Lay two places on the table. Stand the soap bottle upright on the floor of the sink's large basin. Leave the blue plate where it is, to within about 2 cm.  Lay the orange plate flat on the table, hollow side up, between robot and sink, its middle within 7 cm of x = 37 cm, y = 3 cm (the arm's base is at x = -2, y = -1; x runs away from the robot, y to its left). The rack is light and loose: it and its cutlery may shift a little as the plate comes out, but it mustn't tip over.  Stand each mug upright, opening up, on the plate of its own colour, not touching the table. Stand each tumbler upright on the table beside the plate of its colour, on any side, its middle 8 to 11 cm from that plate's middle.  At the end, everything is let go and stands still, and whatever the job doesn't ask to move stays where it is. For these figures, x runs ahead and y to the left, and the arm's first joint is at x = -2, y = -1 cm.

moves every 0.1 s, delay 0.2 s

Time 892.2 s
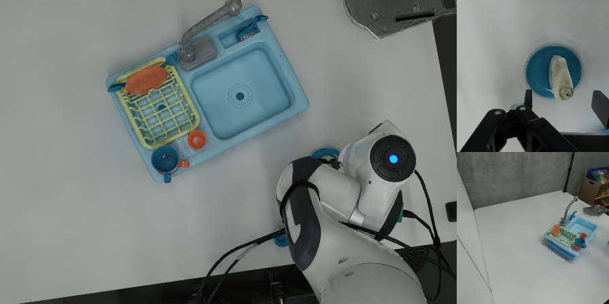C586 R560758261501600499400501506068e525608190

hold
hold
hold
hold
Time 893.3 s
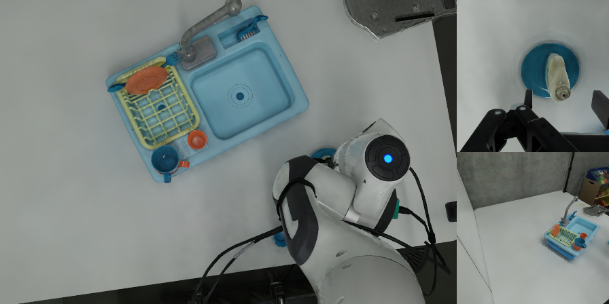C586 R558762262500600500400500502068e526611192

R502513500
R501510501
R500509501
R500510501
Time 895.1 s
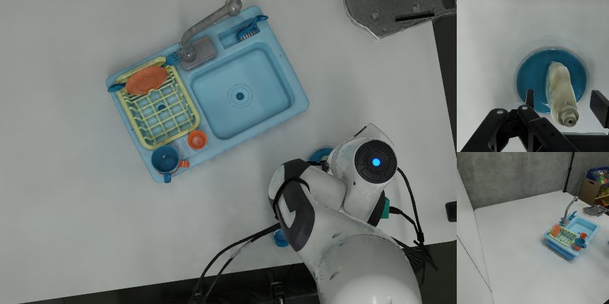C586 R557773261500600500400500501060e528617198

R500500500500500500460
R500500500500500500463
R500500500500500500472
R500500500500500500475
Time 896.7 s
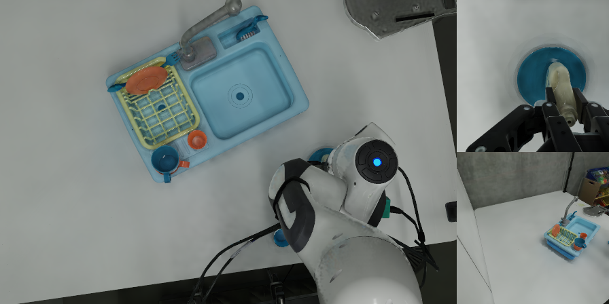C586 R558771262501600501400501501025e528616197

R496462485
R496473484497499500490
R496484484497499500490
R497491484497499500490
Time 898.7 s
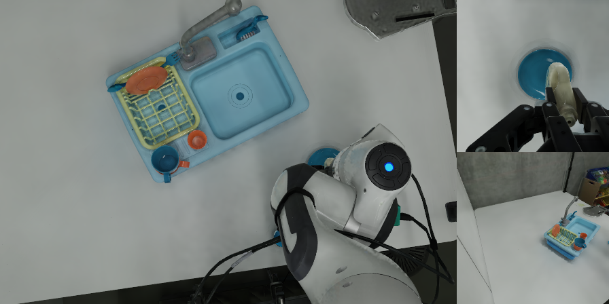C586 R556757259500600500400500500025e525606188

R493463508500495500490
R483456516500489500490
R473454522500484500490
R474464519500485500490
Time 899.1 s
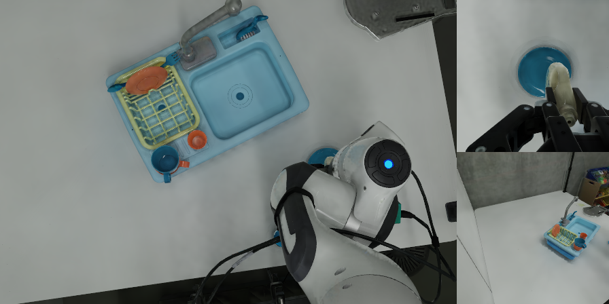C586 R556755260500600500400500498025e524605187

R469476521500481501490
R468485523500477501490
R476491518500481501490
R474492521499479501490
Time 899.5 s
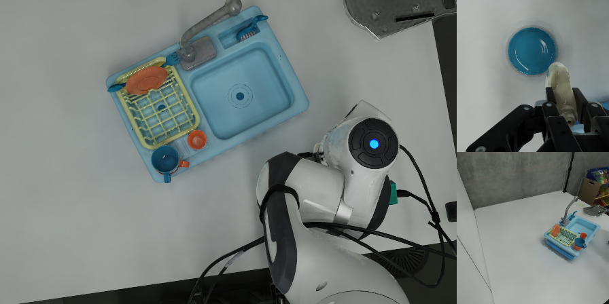C586 R548745267501600500401501484025e520602183

R471493524499477501490
R478495521499481501490
R474496525500480502490
R471497528499477501490
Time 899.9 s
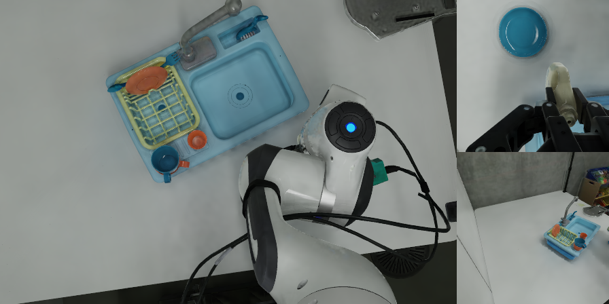C586 R540742272501600500406501465025e519602184

R478498523499481501490
R474498527499479501490
R471497530499477501490
R477498525500481501490
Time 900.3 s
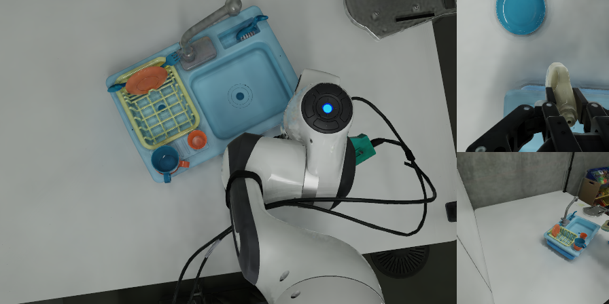C586 R532741278501600500414501449025e517603186

R473498527500480502490
R470497529499477502490
R477498524499481501490
R473498528499479501490
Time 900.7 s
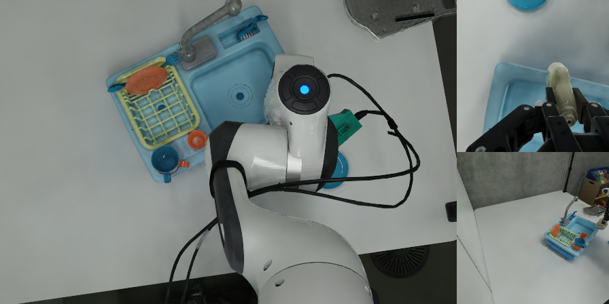C586 R525740285501600500424501435025e516605189

R470499530499477501490
R475500525499481502490
R473508527499480502490
R472517528500479502490
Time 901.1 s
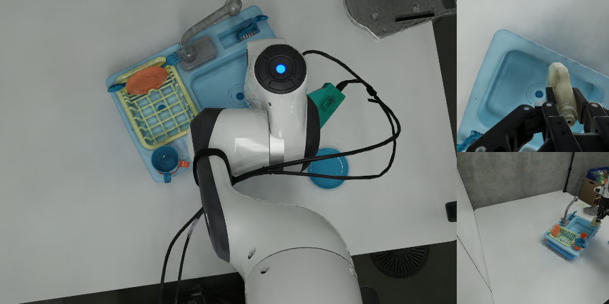C586 R517739291501600500438501422025e515608192

R476518525500481501490
R479529523499484501490
R483536520500487502490
R486539518500489502490
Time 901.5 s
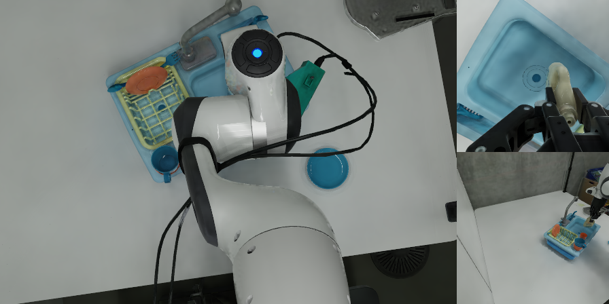C586 R510742297501600500452501412025e514613197

R490531516501491502490
R493527516502493502490
R494523514502495502490
R495520513502496502490
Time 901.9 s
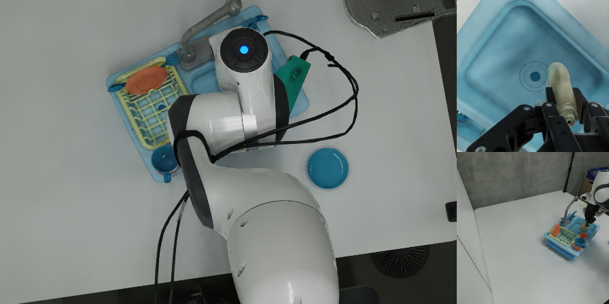C586 R507752298502600498459499409025e513619202

R495518512502496502490
R495516512503496502490
R496514511503497502490
R496512511503497502490
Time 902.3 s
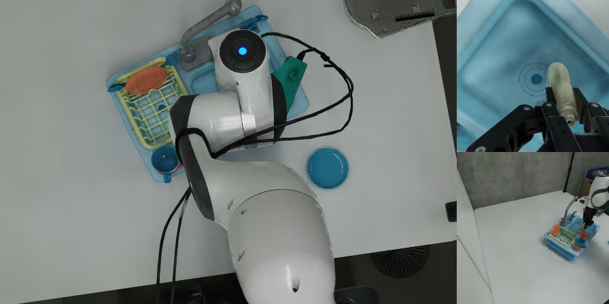C586 R507758299502600497460498408025e514623205

R496511510503497502490
R497511510503497502490
R497510510502497501490
R497507510502497501490
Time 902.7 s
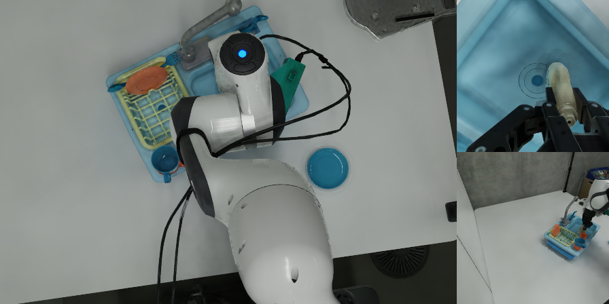C586 R506761299501600498460498408025e514625206

R498505510502497501490
R498503510503497501490
R498502509503497501490
R498501509503497501490
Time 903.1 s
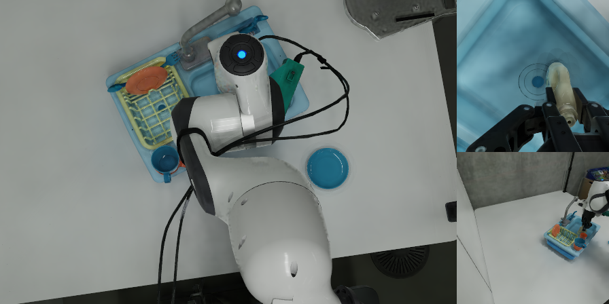C586 R506763300501600498460498408025e514627207

R498501508502497501490
R498501507502498501490
R498501505
R499501503
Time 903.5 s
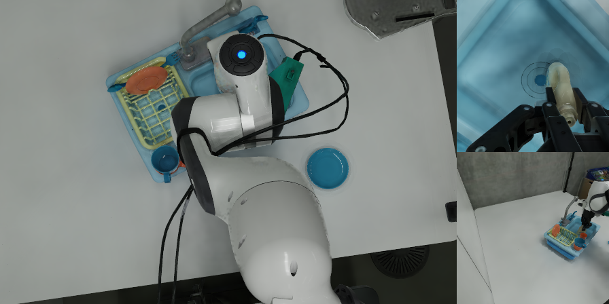C586 R506763301501600499462499408025e514627207

hold
hold
hold
hold
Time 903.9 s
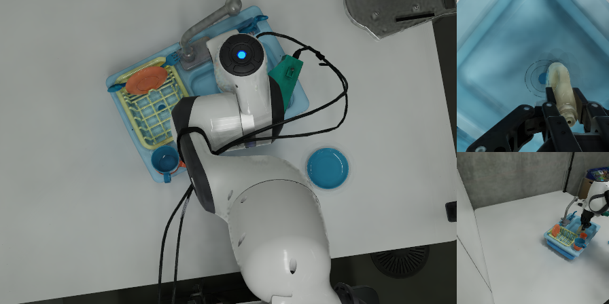C586 R506764302501600500463500407025e514627208

hold
R499499499499500501540
R499498499499500501540
R499477499499500501540
R499456499499500500534
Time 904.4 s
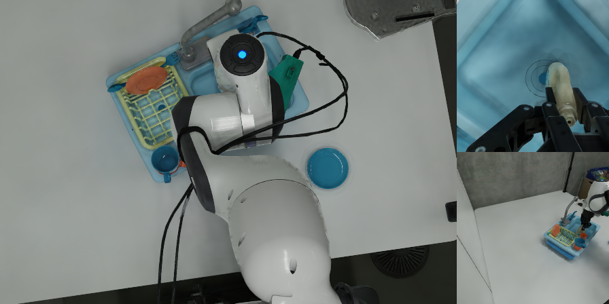C586 R506763302501600500463500407030e514627208

R500436497499500500525
R499421493498500500516
R495415490497498500508
R491415487497496500500
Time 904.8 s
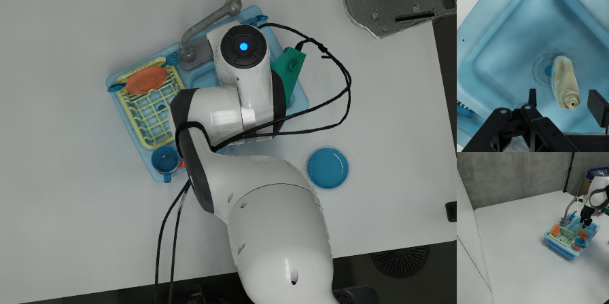C586 R506755305500600502463502407064e513624205

R479424488495490500500
R469433490494485500500
R461452494493481500500
R458469498493480500500
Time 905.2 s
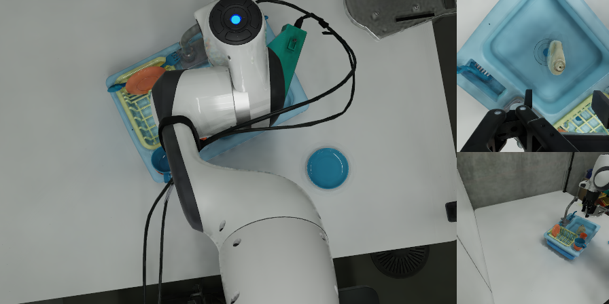C586 R502731306500600501468501405068e512614198

R465484499493482499500
R465493502493482499500
R464499506493480498500
R471502508494483498500
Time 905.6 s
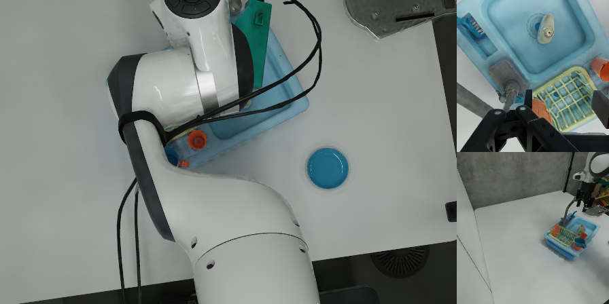C586 R488720305499600496487496401068e508613197

R469502510495482497500
R468501512495480497500
R474500511495482496500
R471504512495482496500
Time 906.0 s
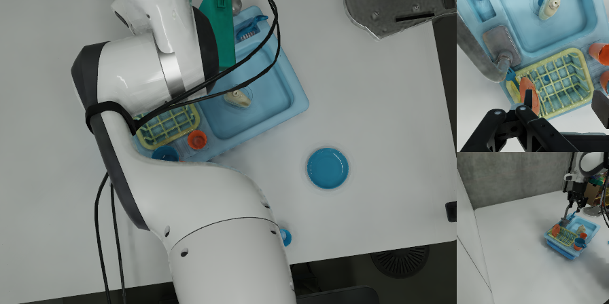C586 R476720306500600491506491401068e504618201

R470508513495481496500
R474510513496483497500
R477520513496485497500
R481528513496486497500
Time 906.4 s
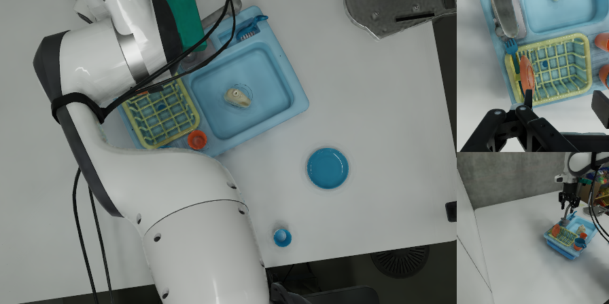C586 R464721308502599487525487404068e499625206

R485532512497488497500
R492526511498491497500
R498524510499495497500
R504520508499497497500
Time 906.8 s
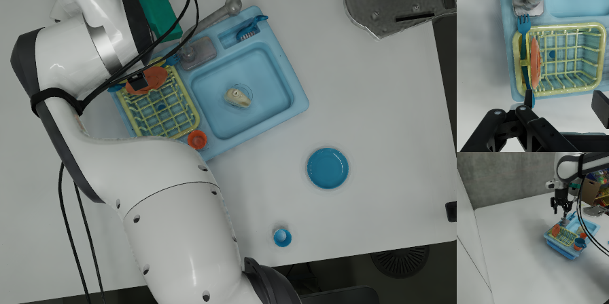C586 R455729310505599484539484409068e494635210

R507517507499498497500
R508515505499499497500
R508512505500499497500
R508510504500499496500
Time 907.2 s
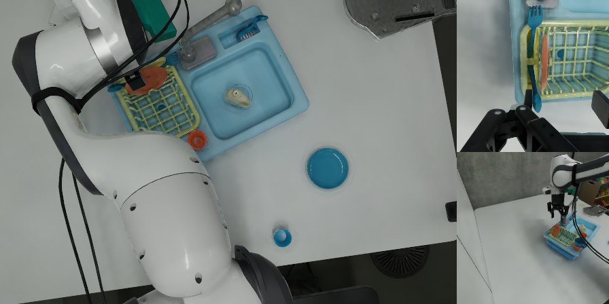C586 R453736311505599483542483411068e492642213

R508508504500499496500
R507508505500499497500
R507508505500500497500
R508508505501500497500
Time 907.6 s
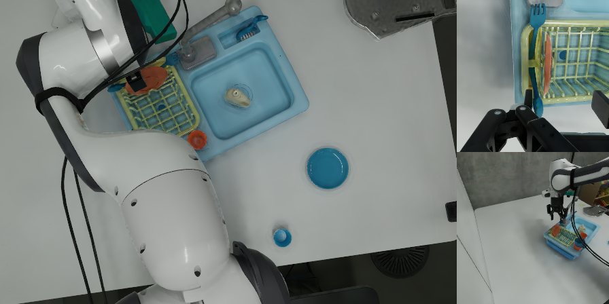C586 R452740311505598483543482412068e491645214

R509505504501500497500
R509502504501500497500
R509500505501500497500
R509499506501500497500
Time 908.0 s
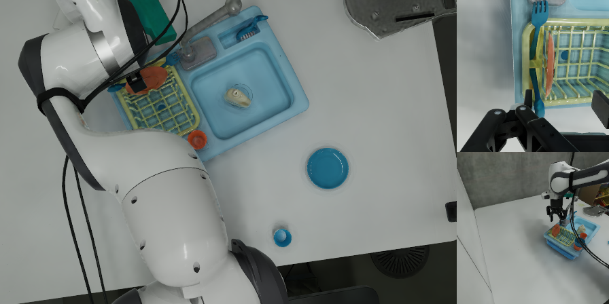C586 R452742311505598482543482412068e491647214

R509499506501500497500
R509499505501500497500
R507499503
R505499501
R502499499
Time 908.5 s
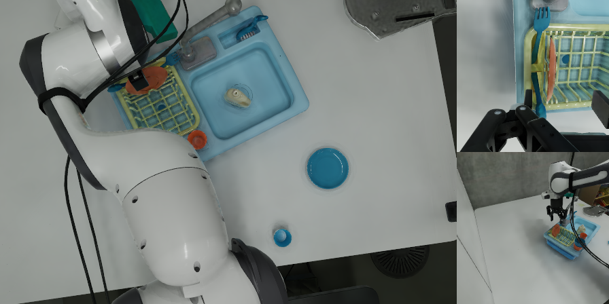C586 R454742312507598483544482412068e491648214

hold
hold
hold
hold
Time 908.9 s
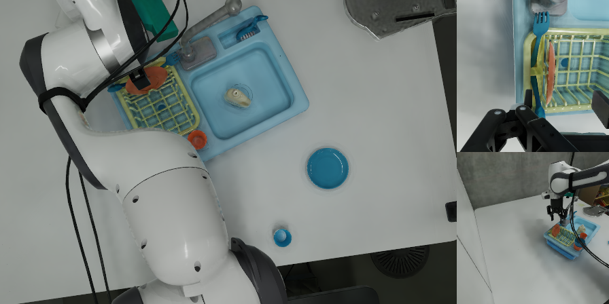C586 R454742312508598483544481412068e490648214

hold
hold
hold
hold
